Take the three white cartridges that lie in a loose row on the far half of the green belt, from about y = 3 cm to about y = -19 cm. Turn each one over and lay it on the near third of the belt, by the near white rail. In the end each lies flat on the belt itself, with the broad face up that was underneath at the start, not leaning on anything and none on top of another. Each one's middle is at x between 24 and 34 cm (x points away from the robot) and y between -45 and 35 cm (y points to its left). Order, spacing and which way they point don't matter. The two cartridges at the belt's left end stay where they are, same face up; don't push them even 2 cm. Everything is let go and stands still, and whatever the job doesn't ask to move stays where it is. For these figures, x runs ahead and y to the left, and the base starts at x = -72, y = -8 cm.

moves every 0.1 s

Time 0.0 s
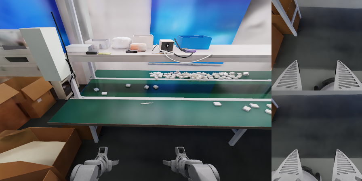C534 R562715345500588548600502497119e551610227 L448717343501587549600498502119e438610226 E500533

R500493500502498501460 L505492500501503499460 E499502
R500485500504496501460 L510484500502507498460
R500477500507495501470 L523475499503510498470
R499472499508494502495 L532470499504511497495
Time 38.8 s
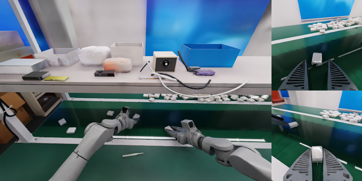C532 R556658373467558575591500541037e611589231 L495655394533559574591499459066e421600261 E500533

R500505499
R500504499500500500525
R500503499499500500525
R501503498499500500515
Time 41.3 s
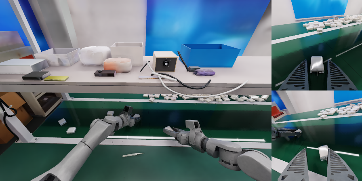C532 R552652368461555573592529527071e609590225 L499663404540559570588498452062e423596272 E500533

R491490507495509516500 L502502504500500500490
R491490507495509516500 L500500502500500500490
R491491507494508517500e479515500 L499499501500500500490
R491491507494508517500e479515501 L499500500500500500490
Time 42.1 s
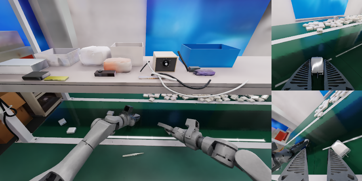C532 R542647370451548573570572500071e596600225 L500663405540559570587498452040e423596273 E500533

R491491507493507516500 L499496498500500500495
R492489507493507516500 L500491497500500500495
R491488506493507517500 L500485494501500496495
R491487506493506517500 L501483491501501491505
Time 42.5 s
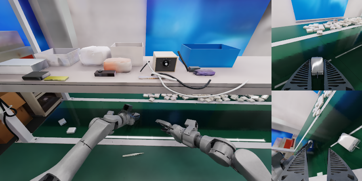C532 R538644371446544572550586485071e590603226 L500658404542556571587496451040e421597271 E500533

R491488506492506516500 L502483488501503487500
R492488507492506515500 L502483488502503485500
R491487507492506516500 L501485489502503485500
R491487506492506516500e480507507 L503486488502504484500
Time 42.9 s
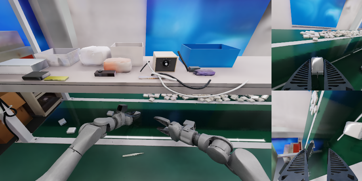C532 R533640372442539571527592471071e584605228 L501651400556544570582480447040e417597264 E500533

R492488507491505516500 L501487488501504484500
R490488506491505516500 L500488488501504485500
R491489507491505516500 L500488489501504485500
R492489507491505516500 L500487490500504485500
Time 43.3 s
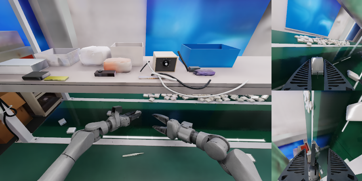C532 R528636373437534569503591458071e577607230 L502645396569530566572464441040e415598261 E500533

R492490506490505516500 L499487491500504485500
R491491506490504516500 L500487491500505485500
R490491506490504516500 L500488491500505485500
R490491506490504515500 L499485494500505485500
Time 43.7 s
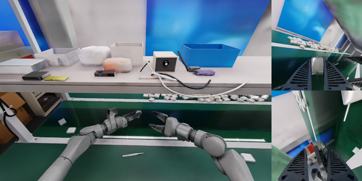C532 R524633374433529568480582446071e572608232 L503640391578515560558450436040e415597262 E500533

R488491505489503515500 L499485494500506485500
R487492504489502516500 L499485495500506485500
R487492504489502516500 L499485496500506486500
R487492504488502516500 L500484496500506486500
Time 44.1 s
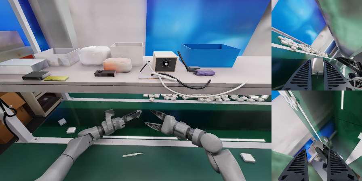C532 R519630375429524566461565435071e567609234 L503635388585498552541439432040e417596268 E500533

R489492504490502514500 L500486497500506487500
R491494504491501511500e497500504 L501488498500505489500
R495497502495500506500e502500502 L500491502500502494500
L500494503
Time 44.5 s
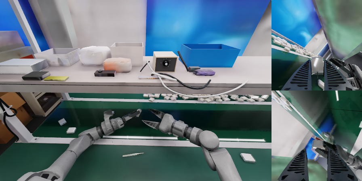C532 R516628375427521565453553430071e565609235 L503633387587489547530435430040e420594275 E500533

L500496501
R500498501 L500497500
R500498501 L501497500
L501498500
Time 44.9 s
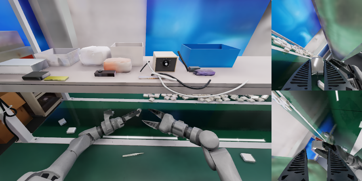C532 R516628376427521565453553430071e565609235 L503632387587488547530435430040e420594275 E500533

hold
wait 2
R496501505
R492503509
R489504511
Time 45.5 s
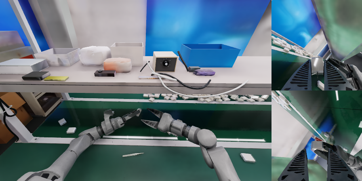C532 R513629378427521565453553430071e564609237 L504632387587488547529435430040e420594275 E500533

R490503510
R490504510
R490504511 Le497496504
R490504511 Le497496505
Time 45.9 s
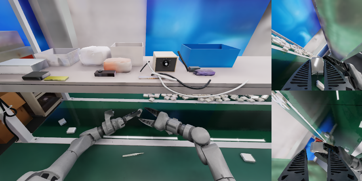C532 R509630381427521565453553430071e563609241 L504632386587488547529434430040e420594275 E500533

R491503511 L495499503
R491503510500501500495 L498499501
R491503509500501500495
R494503506500501500490
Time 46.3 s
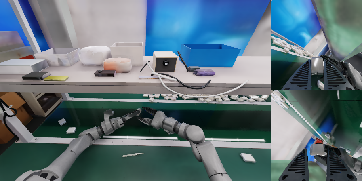C532 R506631385427521565452553430064e561609243 L504632387587488547529435430040e419593275 E500533

R497502504500501500490
R499501502500500500490
R499501501500500500490
R499501500500500500490
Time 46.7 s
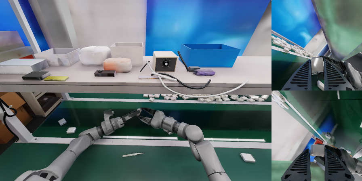C532 R506631385427521565452553430049e560609244 L504632387587488547529435430040e419593275 E500533

R499500500500500500490
R500500500500500500490
R500500500500500500495
R500500500501500500495 L500500500500501500526
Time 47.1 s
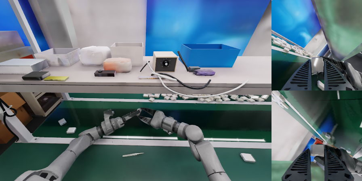C532 R506631385427521565452553430047e560609244 L504632387587488547529435430044e419593275 E500533

R500500500501500500495 L499500500500501500526
R501500500500500500505 L494500498500500500523
R502500499 L490502495500500500509
R504501498503500495500 L486503494500500500505
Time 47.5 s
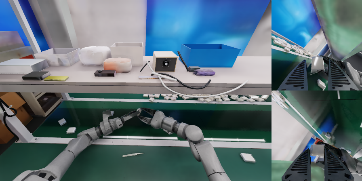C532 R506631385427521566453554430047e561609244 L501632386588488547529435430070e418593275 E500533

R507501497507500490500 L485503496
R509503494509499487500 L484504497e493493504
R509504491510498485500e518500489 L484503499e493492506
R510505491511498484500 L482503501500498503500
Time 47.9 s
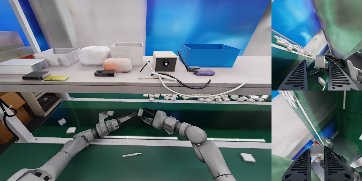C532 R510631385431526568465571438047e565609241 L495634385587489547530435430071e415591275 E500533

R512506490511497483500 L484503501500495505500
R511506490510497484500 L485505498499494506500
R511506490510497484500 L486507496498493507500
R510507489510496483500 L486507497498493508500
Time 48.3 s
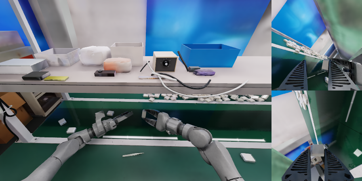C532 R516633383436531570486585449047e572608237 L489635386583497556543439434071e409592265 E500533

R510507489509496483500 L487507496498494509500
R510507490509496484500 L487507498498494509500
R510508490509495484500 L487507498499494509500
R510509489509495483500 L487508498498494509500
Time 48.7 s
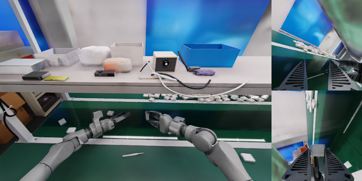C532 R521635380441537572510592461047e578607234 L483637387576508564557444440071e403591256 E500533

R509509489509495483500 L487509499498494509500
R508510489508495483500 L487509499498494509500
R508511490508494483500 L487509499498494510500
R508511490508494483500 L487509500498494510500
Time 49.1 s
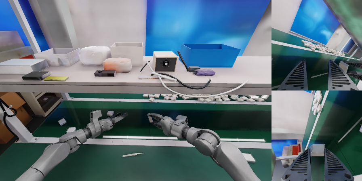C532 R525637378446542573535590474047e584605232 L477639388568519571569451447071e400590250 E500533

R508512490507494483500e510496493 L487508500498494510500
R507512490507493484500e509496494 L487508500498495510500
R508511491507493484500 L488508501498495510500
R510512492507494483500 L487508502497495510500
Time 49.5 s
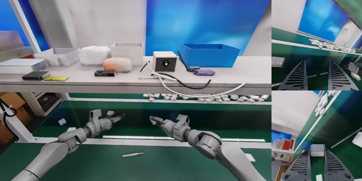C532 R529641376451546574557581488047e589604230 L472641389558529576579459455071e398588246 E500533

R507513491507493483500 L487507502497495510500
R506514491507493483500 L486507502498495511500
R507515492507493483500 L486507502498495510500
R505514493506492484500 L486507503497495510500
